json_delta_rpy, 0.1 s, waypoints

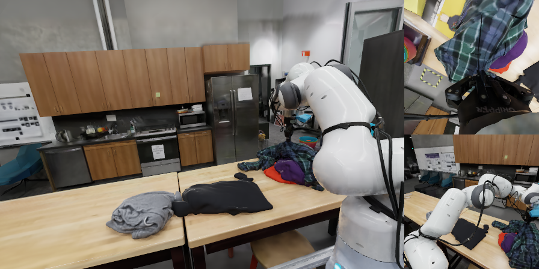R 649 -372 196, 2 1 -100, -51 86 0, 10. Camera -208 434 566, 94 -23 -26, -26 -96 -9

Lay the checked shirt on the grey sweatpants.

{"arm": {"position": {"x": -23.6, "y": 27.2, "z": 70.0}, "rotation": {"roll": -0.7, "pitch": 1.3, "yaw": -1.7}, "grip": 0.01}}
